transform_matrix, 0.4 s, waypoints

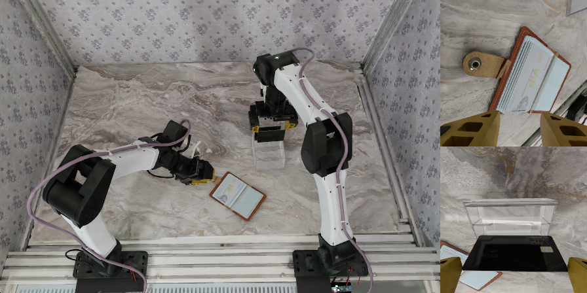R 382 -162 126, -12 -3 -99, 6 -100 2, 84. L 240 36 59, -9 -69 -71, -7 -71 70, 29. Camera -166 -7 970, 50 0 -87, 0 -100 -1
right matrix: 0.990 0.064 -0.123 0.382 0.060 -0.998 -0.031 -0.162 -0.124 0.023 -0.992 0.126; gripper: 0.084
left matrix: 0.993 -0.073 -0.095 0.240 -0.118 -0.710 -0.694 0.036 -0.017 0.700 -0.713 0.059; gripper: 0.029

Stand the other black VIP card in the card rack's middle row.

right matrix: 0.991 0.066 -0.120 0.383 0.064 -0.998 -0.023 -0.160 -0.121 0.015 -0.993 0.121; gripper: 0.081
left matrix: 0.993 -0.072 -0.095 0.240 -0.118 -0.710 -0.694 0.036 -0.017 0.700 -0.714 0.058; gripper: 0.028
